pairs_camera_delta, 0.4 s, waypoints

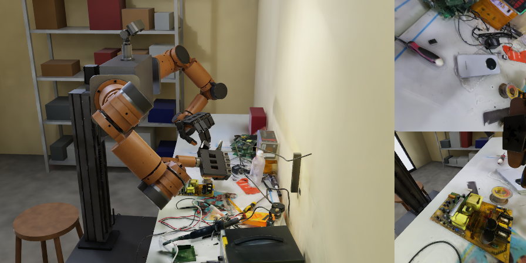R 70 168 1938, -30 31 90, -80 -59 -6, 47, tips -94 -72 150, -115 -135 145, -81 -144 148, -37 -90 43, -19 -109 35. L 16 62 2107, 22 98 5, 86 -17 -47, 41, tips -96 76 147, -97 118 153, -72 134 149, -37 91 42, -18 109 35. Camera 951, 0 -94 -34

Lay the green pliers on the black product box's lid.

R: position x=+0 y=+0 z=+0 rotation rx=+0.1 ry=+0.0 rz=+0.1 grip=-2 thumb thumb_x=+0 thumb_y=+0 thumb_z=+0 index index_x=+0 index_y=+0 index_z=+0 middle middle_x=+0 middle_y=+0 middle_z=+0 ring ring_x=+0 ring_y=+0 ring_z=+0 little little_x=+0 little_y=+0 little_z=-1 | L: position x=+32 y=+12 z=-70 rotation rx=+13.1 ry=+14.3 rz=-15.4 grip=-1 thumb thumb_x=+0 thumb_y=+0 thumb_z=+0 ring ring_x=+0 ring_y=+0 ring_z=+0 little little_x=+0 little_y=+0 little_z=+0
